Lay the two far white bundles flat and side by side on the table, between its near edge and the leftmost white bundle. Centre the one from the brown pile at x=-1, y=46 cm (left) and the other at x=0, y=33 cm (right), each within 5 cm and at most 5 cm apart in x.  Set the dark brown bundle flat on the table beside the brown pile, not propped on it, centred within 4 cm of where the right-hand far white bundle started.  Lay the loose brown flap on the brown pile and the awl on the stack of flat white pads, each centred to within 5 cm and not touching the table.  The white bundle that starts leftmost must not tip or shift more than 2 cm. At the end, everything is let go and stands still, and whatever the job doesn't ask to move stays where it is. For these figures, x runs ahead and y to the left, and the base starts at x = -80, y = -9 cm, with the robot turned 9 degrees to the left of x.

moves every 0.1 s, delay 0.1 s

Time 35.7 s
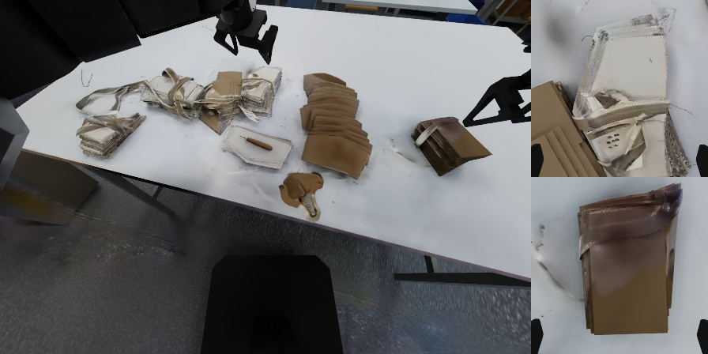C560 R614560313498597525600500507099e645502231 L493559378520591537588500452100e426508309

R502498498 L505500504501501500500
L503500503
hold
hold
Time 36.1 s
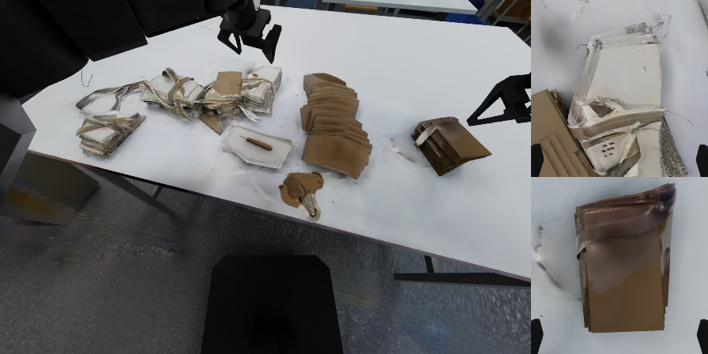C560 R615559313498597526600500506099e646503229 L495559379520591537587500451100e428509309

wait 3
R500509504 L504508508
R500518508 L509515516
R500528508497498500500 L512520520
R500531510496498500500 L512520521
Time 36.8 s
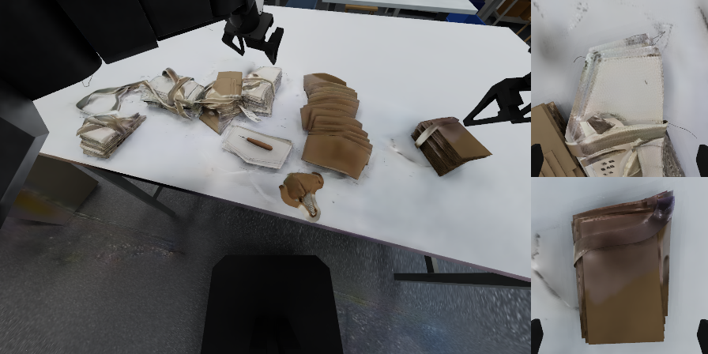C560 R616562315498596529600501506099e646503230 L498562383522590537587500450100e432510311

R498528510497499500500 L509520522499499500500
R498528507 L508522523
R497528503497498499500e499507514 L503525517
R497528501497499499500e499509513 L500526511
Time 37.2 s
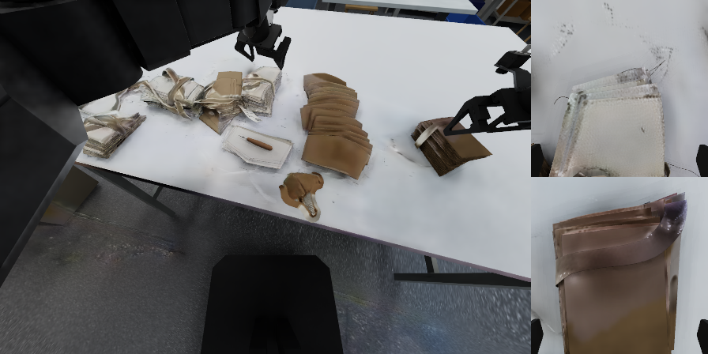C560 R616572318497596528600501507099e645503235 L504570390523590537586499449100e442515313

R496523502 L497526504
R496517504 L497524502
R495515504 L499518499
R496516502 L500515499e501513500
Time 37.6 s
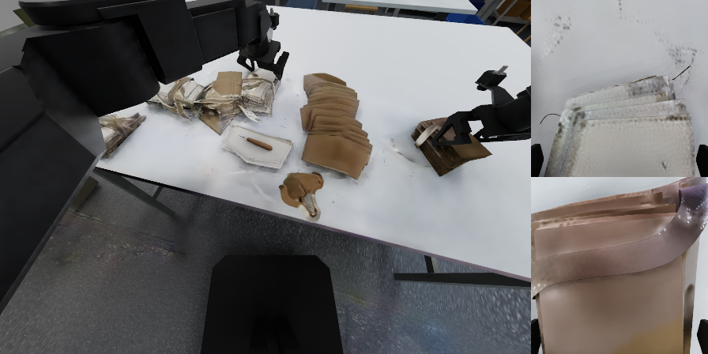C560 R616580318498596527600500508099e645505238 L503579392522590537587499451100e446520314

R496512500 L501508500e500509500
R496507501 L503504498
R495504502 L502498500
R495504502 L502496500
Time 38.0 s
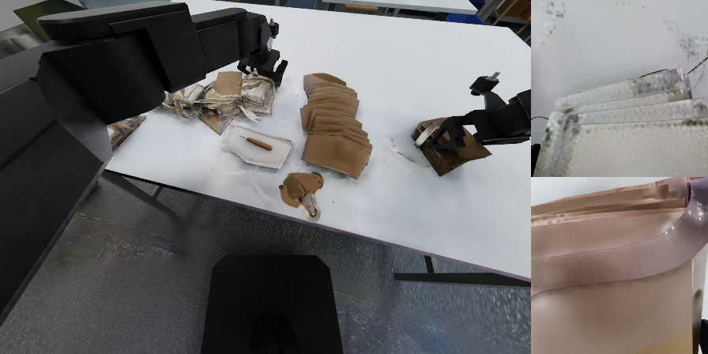C560 R617582318498596527600500507099e645506239 L503583392520591537587501451100e446523314

R496504502499498500460 L502496500500500499460
R496504501499498500460 L502496500500501499460
R498504500499500500460 L501497500501501500460
R499504500499500500460 L501497501501500500460
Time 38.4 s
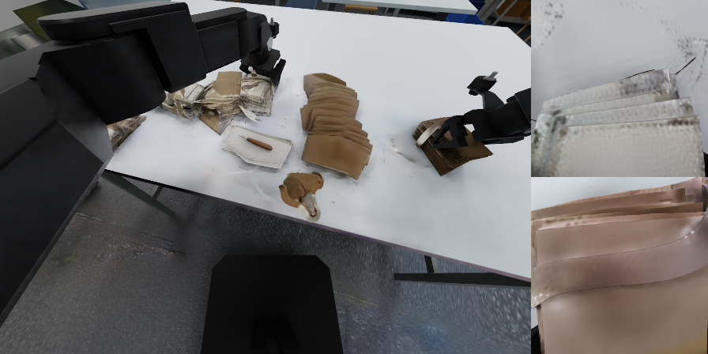C560 R616582318498596527600500509083e645506239 L503583392521591537587500450084e446523314

R498504500499499500460 L500499500500500500460
R498504500499499500460 L500500500500500500460
R499491500 L500486500
R499478500 L500474500
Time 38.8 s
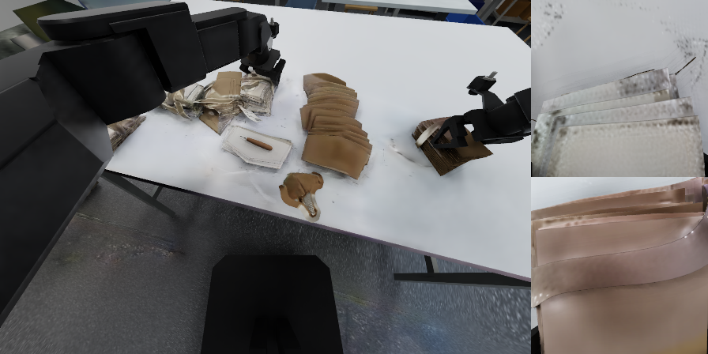C560 R616582318498596526600500509082e645505239 L503583392520591536587500451084e446522314

R499461501 L502455502
R498447505504500501490 L504443503
R499451506505500501490 L501449504503500499490
R500463502504500501490 L498461503
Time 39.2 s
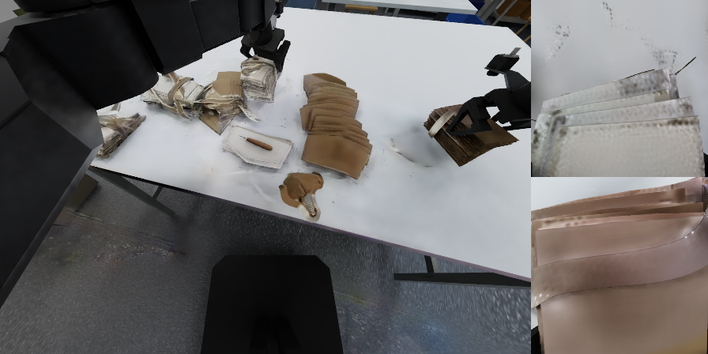C560 R616570318498597523600500509082e645504237 L505569391520591536586501450084e446516314

R500480499 L497481501
R500488500503500501490 L497490501e495500499
R500494499 L497494501e495503500
R500494499 L498497501
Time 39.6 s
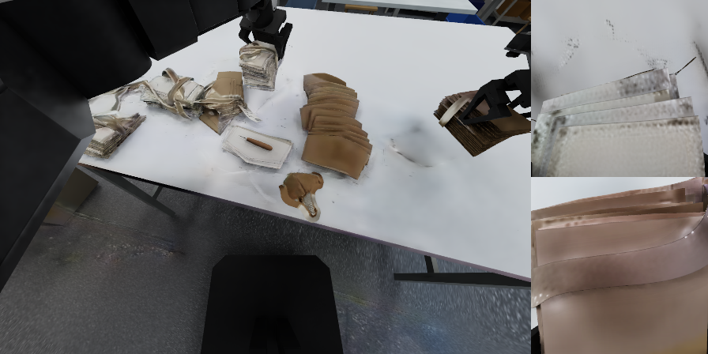C560 R616564319498597524600499509082e645503236 L505562392521591537586501450084e445512314

R500494499 L497501500
R500494499 L496502500
R500495499 L497502500
R500497499 L498501501
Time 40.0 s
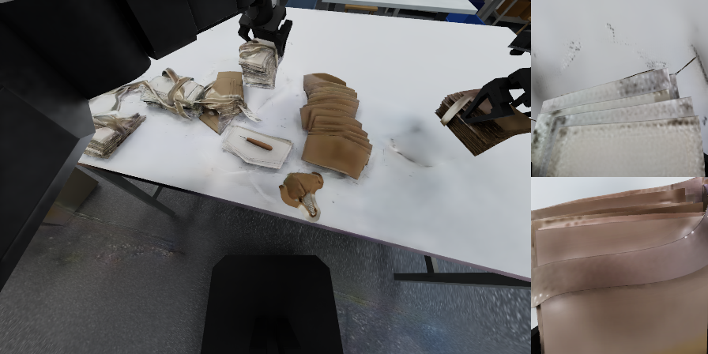C560 R616563319498597525600500509082e645503235 L505561392521590537586500450084e445512314

hold
hold
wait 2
R488498506 L493496494
R476497512 L486492489
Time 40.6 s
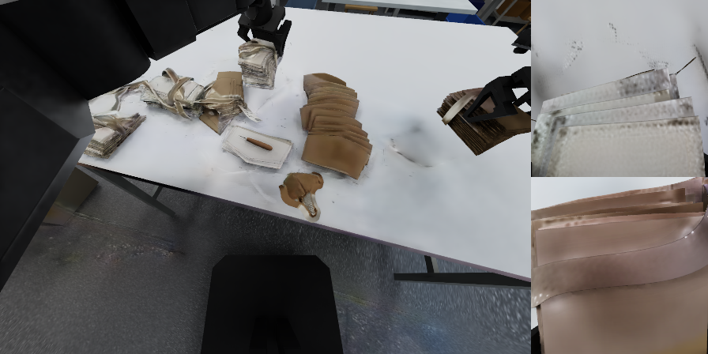C560 R616562318498597526600500507082e645503236 L504561392521590537587500450084e443512313

R464496518 L480488485
R458496521500496499490 L479488483
R460499519500497499490 L482488481500503499490
R462500518 L484487480501503499490
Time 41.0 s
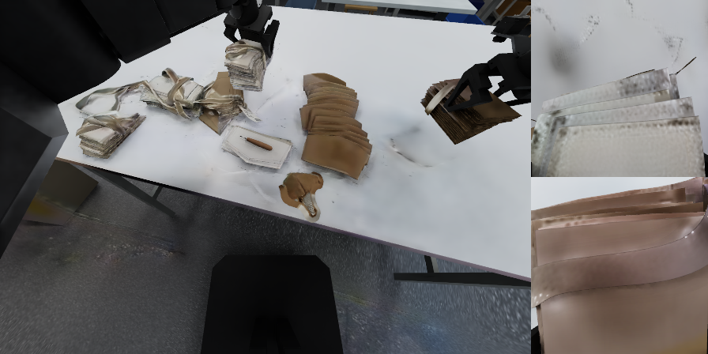C560 R605560325498596526600501505082e642500245 L495559386520591536587500451084e433512311

R461503516499497499490 L483489481
R461503517499497499490 L483490480
R461504517499497499490 L482492480
R461504518 L481493480
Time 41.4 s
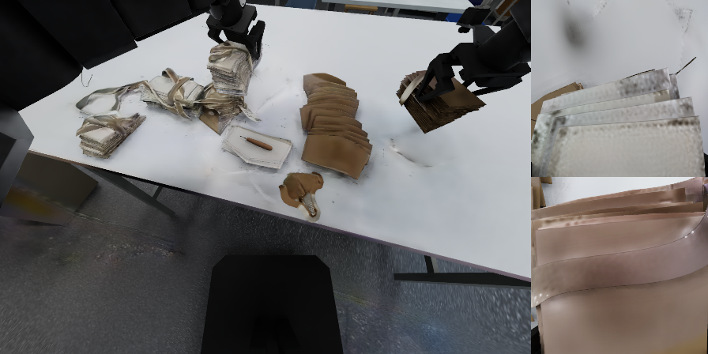C560 R592559331498596527600501506082e637497258 L486557380520591537587501450084e421512307

R462504518 L481495480
R463504519 L482497480
R465504520 L482498479
R464504520 L482498478
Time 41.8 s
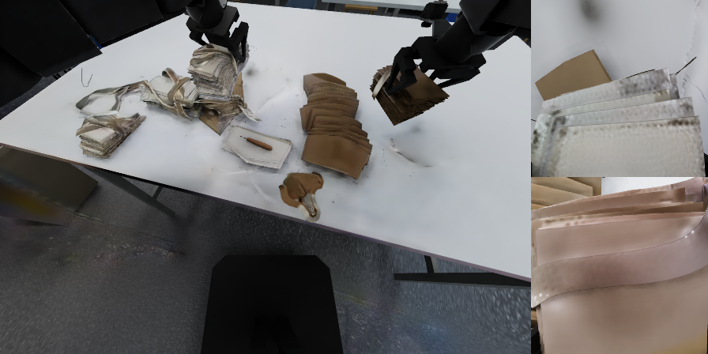C560 R578559337498596526600500508082e629495271 L477556373520590538587501450084e410512302

R464504519 L481499479499502499490e476494483
R463504519499500500490 L481500479e477494482
R464505519 L478500480
R463505520 L479496480
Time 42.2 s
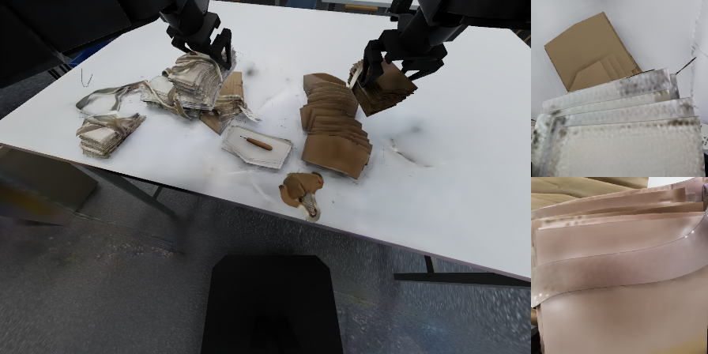C560 R565559344498597526600501507082e620495282 L469557366521591536587500450084e401511295

R464505520 L480496480
R463504520 L481497480
R464504519 L481497480
R463505519 L481498480
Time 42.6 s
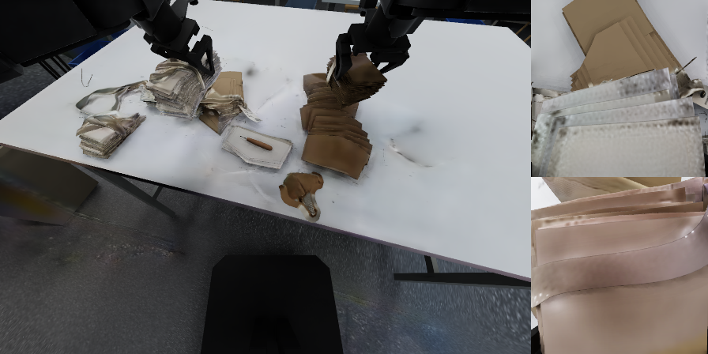C560 R552559351498597526600501507082e609495292 L459557359521591537586501450084e392511288

R463505519 L480498480
R463505519 L480498479500502499490
R463505519 L480498480
R464505518 L480499480
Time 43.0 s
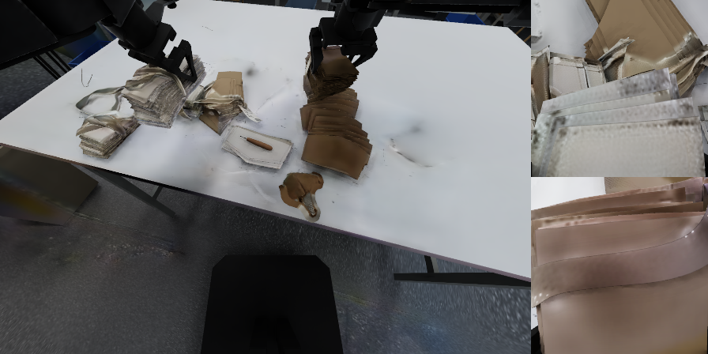C560 R540559358497596526600500508082e596495300 L450556352521591537586501449084e385510279

R463506518 L481500480
R463506518499501500490 L481501479
R463505518 L481502480
R463505518 L481504480
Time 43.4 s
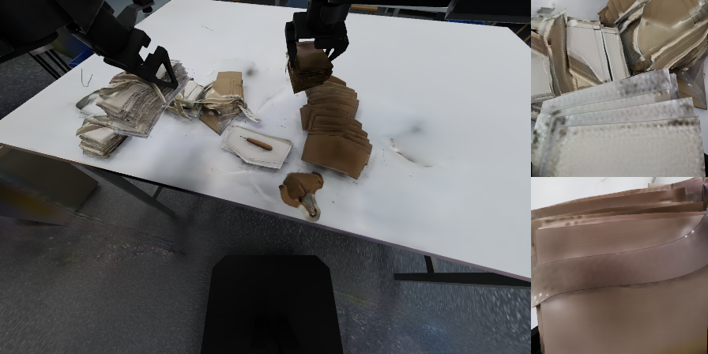C560 R527559366498596526600500507082e583496306 L441556345521590537586501449084e378510269

R463505518 L483511481
R463506518 L484517483
R463509517 L489524486
R465512517 L493528489
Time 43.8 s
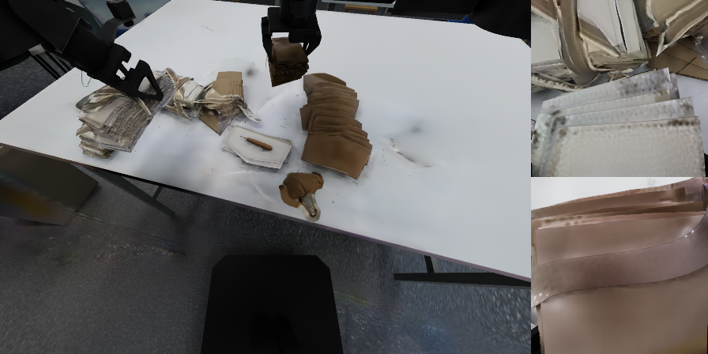C560 R513559372497597526600501507082e568497309 L434559340522590538586500449084e374511261

R472523514 L497531493
R479532512500502499490 L499532494
R489540506 L500531496
R495538503 L499528497
